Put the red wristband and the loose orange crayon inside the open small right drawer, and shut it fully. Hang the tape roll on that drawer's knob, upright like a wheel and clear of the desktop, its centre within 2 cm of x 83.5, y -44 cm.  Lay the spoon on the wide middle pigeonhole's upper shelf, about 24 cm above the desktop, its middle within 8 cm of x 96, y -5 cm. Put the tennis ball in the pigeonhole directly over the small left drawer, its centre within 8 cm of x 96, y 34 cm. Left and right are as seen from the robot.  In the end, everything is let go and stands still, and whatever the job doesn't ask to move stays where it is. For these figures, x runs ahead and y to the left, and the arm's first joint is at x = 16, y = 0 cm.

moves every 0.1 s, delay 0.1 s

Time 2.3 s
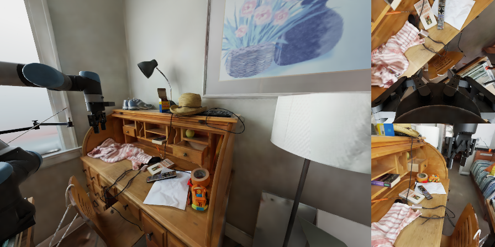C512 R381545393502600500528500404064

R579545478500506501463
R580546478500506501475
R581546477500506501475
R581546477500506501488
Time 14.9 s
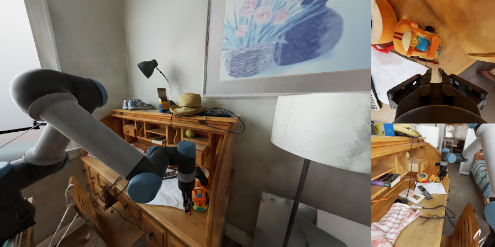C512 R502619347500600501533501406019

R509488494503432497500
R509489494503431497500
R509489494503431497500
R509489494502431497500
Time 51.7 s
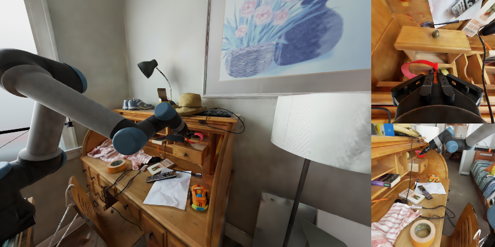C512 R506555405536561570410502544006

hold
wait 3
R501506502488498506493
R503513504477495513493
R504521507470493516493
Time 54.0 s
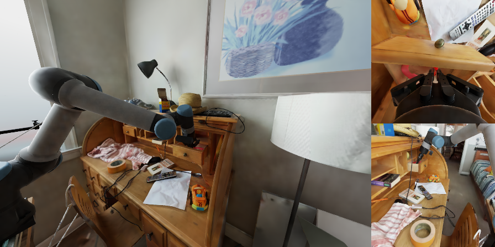C512 R510578412515589542408497538006

R499509506
R499508505
R499507504
R499506504
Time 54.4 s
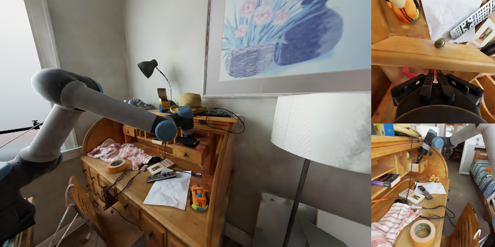C512 R510580413514589543408497538006

R499504503
R499502502
hold
hold
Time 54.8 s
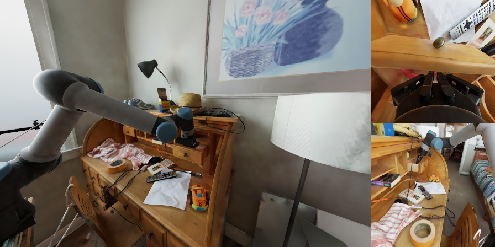C512 R510581414514589543407496538006

R501498499
R501498499
R501498499
R501498499
R501498499
R500498499
R500499499
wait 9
R500500499501501500514
R500500500501501500512
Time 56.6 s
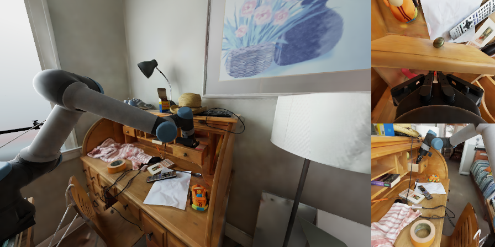C512 R510581414514589543407496538006

R500500500501501500512
R500500500500500500512
hold
hold
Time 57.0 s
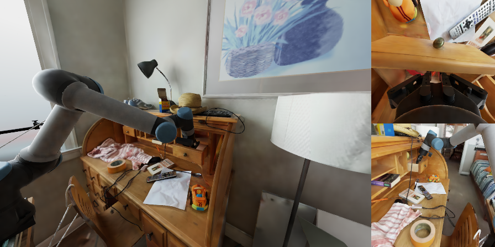C512 R510581414514589543408496538018

hold
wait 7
R499486500507505495500
R499472498514511490500
R495458493520514486500
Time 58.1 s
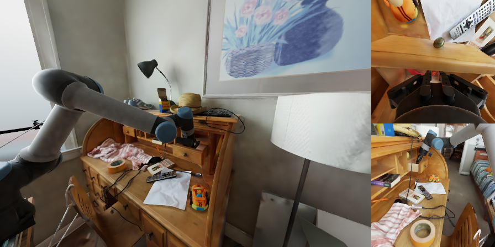C512 R510580413515589544408497539018

R492447486524517483500
R482445471525513484500
R473445457524509485500
R466463443522505487500
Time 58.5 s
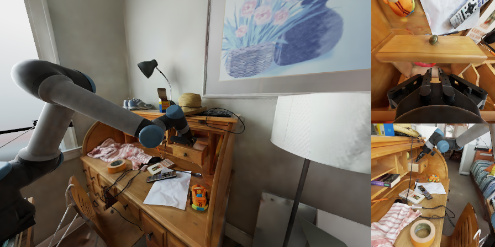C512 R509569411532576556413500549018

R462479432521502488500
R469512442517501490500
R477539455513501492500
R485539472508501495500
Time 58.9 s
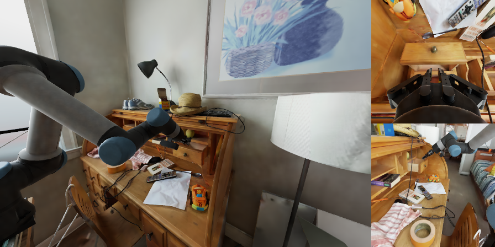C512 R502563397540562567414500552018

R491533484505500497500
R494522492
R497513495
R498508497
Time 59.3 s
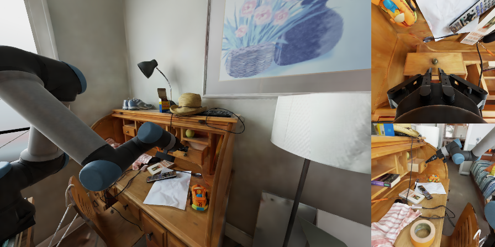C512 R499570392543557570414500552018

R499506498
R499505499
R499503499
hold
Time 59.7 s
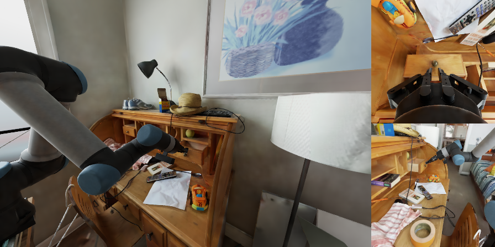C512 R499572391542557571414500552018

hold
hold
hold
hold
R506499509500500500481
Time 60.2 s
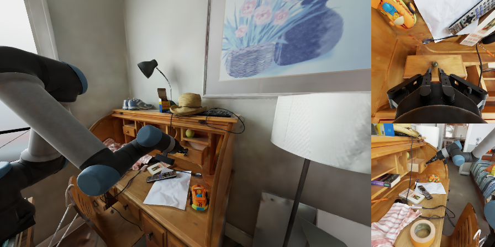C512 R499572391542557571414499552018

R511499518500500500481
R517499526499500500481
R520499533
R522499537499500500495
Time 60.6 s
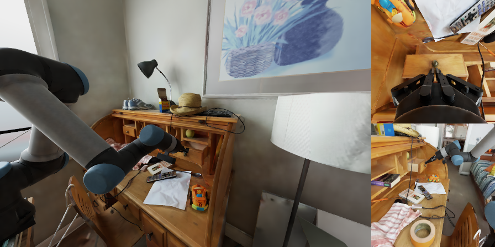C512 R501572394542557571415499552003

R523499539
R523499540
R523499540
R523499540
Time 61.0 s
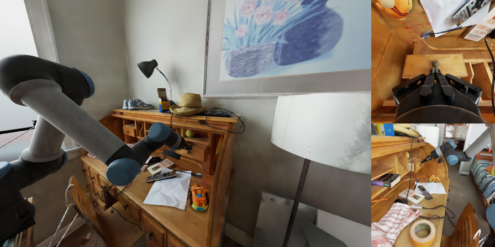C512 R506572402542557570415499552001

R523499540
R517499531
R512499523
R507499514
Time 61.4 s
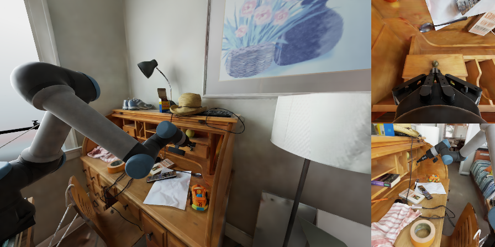C512 R511572411542557570415499552001

R503499509
R502499506
R501499505
R500499504
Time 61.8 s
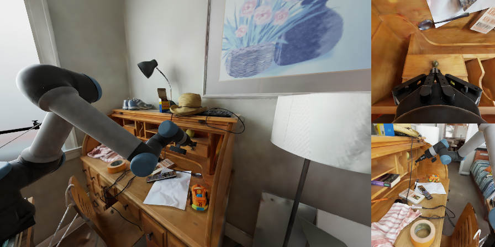C512 R512572413542557570415499552001

R500499503
hold
hold
hold
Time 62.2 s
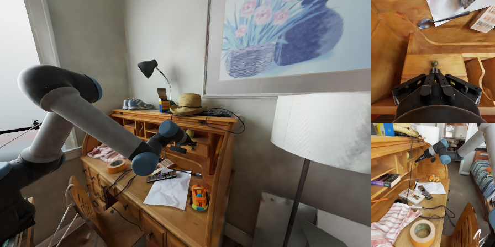C512 R512572414542557570415500552001

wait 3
R501500500
R501500501
R501500501
R502500502
R502500503
R502500503
R502501504
R502501504
R500500500
hold
R500499499
hold
R488502481500503501518
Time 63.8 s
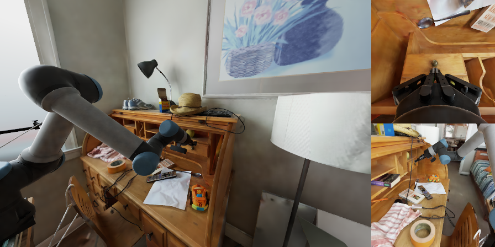C512 R512572414542557570415500552001

R476505463501505501518
R474517461503517504518
R474528465505529507518
R479538474506539509505
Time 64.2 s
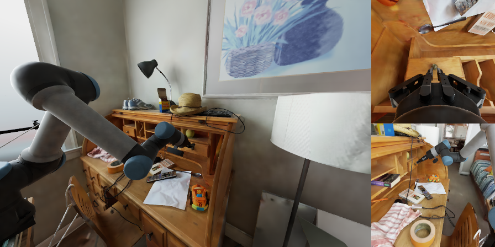C512 R509574409545558568417498556016

R482544481507546511500
R484547486508549511500
R485550489508550511500
R485552492508551512500
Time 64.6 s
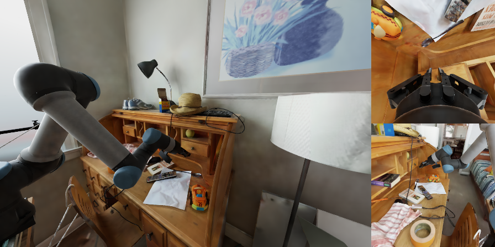C512 R505582403559559555438490578019

R485553493508551512500
R487554503508551512500
R488556512508551512500
R492558528508551512500
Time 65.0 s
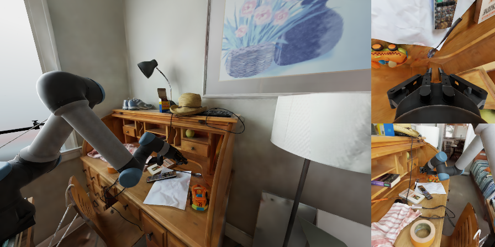C512 R502596402572564527482479596019

R495559542508551511500
R497545537506539508500
R498530529503527505500
R498517518502516503500
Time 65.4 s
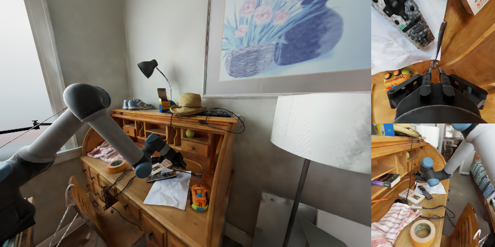C512 R501610409571570503523473593019

R499509509501508501500
R499504504500504501500
R500503502
hold
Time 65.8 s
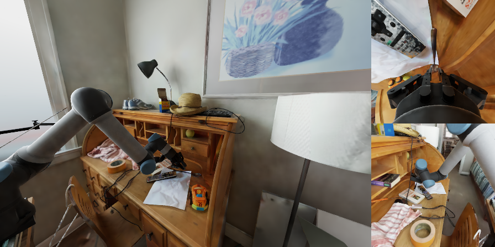C512 R500613412570571496533472590019

hold
hold
hold
hold
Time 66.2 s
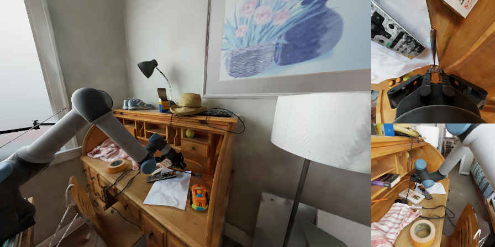C512 R500613412570572495534473590019

hold
R504509502497499496494
R508519504494499493494
R508524504494499493494
R507527504494499493490
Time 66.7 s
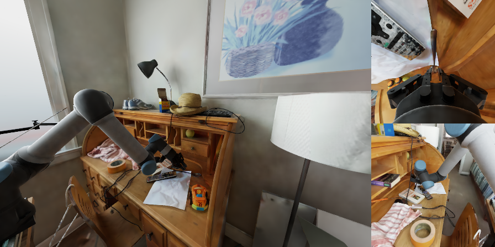C512 R501615413571570495532474591016

R505525503496499496500
R503524503498500497500
R502517502
R501511501
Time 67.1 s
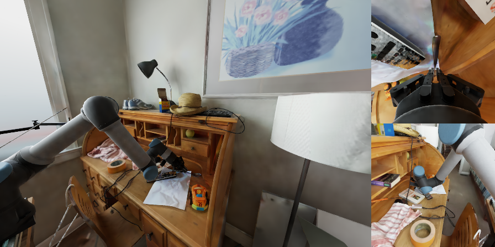C512 R502621414574567493531476592009

R500507501
R499506500
R498506500
R498506500
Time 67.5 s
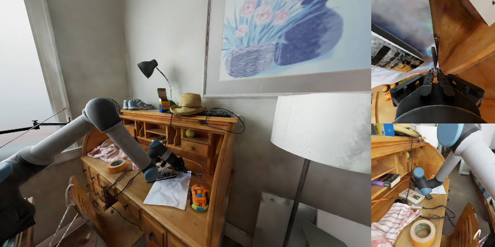C512 R503622414575565493530475592009

R498506499
R498506499
R498505499500500501507
R498505499500500501507
R498505499500500501507
R498505499500500501507
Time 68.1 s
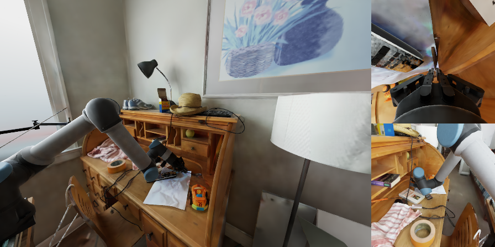C512 R503622414576565493530475592012

R498505499
R498505499
R498504499
R498504499
R498504499
R498504499
R498501499
R498496500
R498493500499501502500
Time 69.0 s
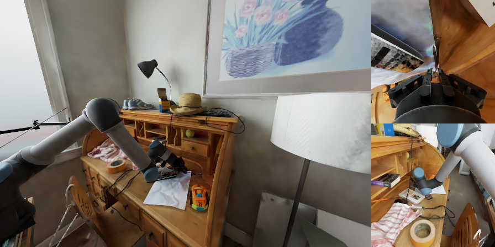C512 R503622414575565493530475592016

R499494500
R499494500
R500494500
R500494501
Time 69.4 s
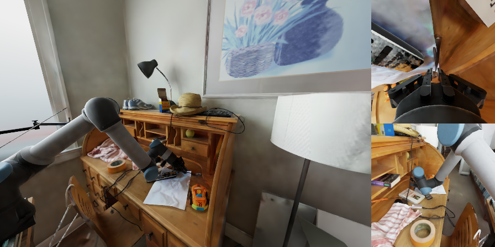C512 R502622414574567492531477592016

R500494501
R501494501
R501495501
R501496501
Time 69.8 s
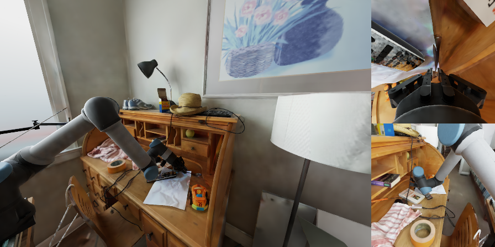C512 R502621414574567492531477592016

R501497501
R500498501
hold
hold
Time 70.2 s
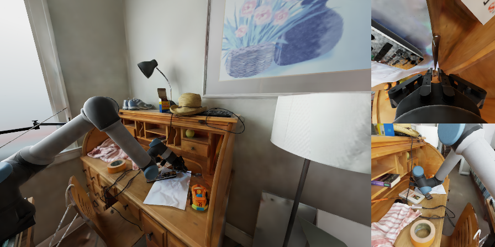C512 R502620414574567492532477592016

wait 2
R501502501
R501503503501500499500
R501505503
R500508503
R499511502
R499513501
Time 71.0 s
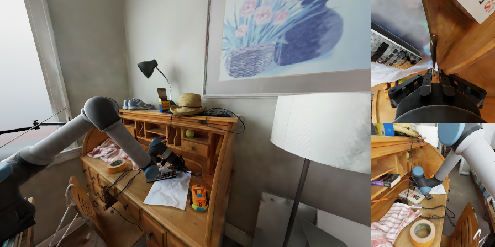C512 R503620415575566492531475592016

R499512500
R499510500
R499509500
R499507500
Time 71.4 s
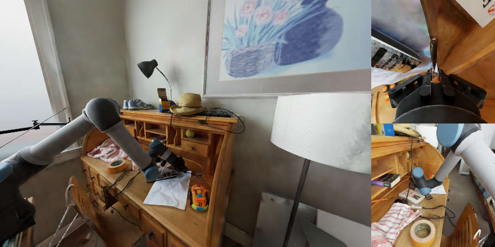C512 R503622415575565492531475592016

R499506500
R499504499
R500502499
hold
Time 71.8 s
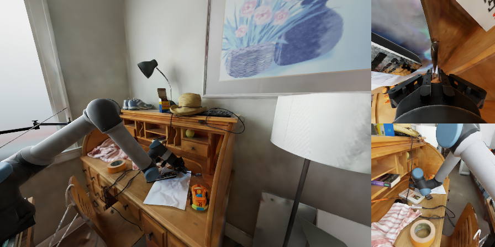C512 R503623415575566492531475592016

hold
hold
R500500500500500500484
R500499500500500500484
R500499499500500500484
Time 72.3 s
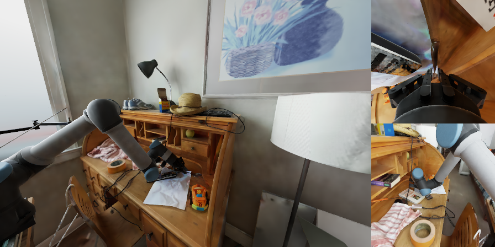C512 R503623415575566492531475592016

hold
R499499500500500501491
R499499500500500500491
R504494500500498500491
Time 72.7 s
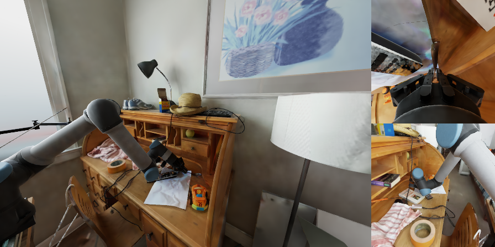C512 R503623415575566492531475592009

R508489500500497500491
R512480498500495500491
R515472495500495500491
R514474495500496500491
R511478495
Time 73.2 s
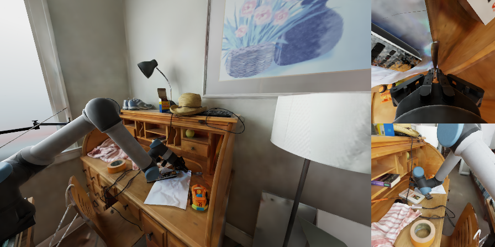C512 R504622415575566494529475593009

R508484496
R505488497
R504491497
R504492497
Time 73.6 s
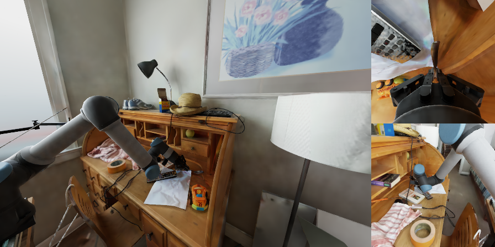C512 R506618415575566496527476593009

R503493498
R502495498
R501497499
hold
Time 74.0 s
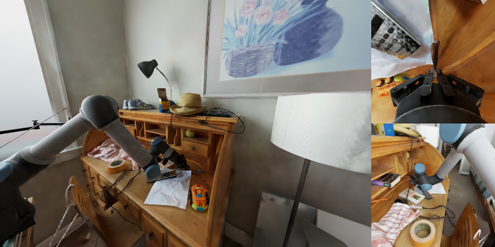C512 R507616414575566496527475593009

hold
hold
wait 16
R484489488500495500491
R468479475500491500491
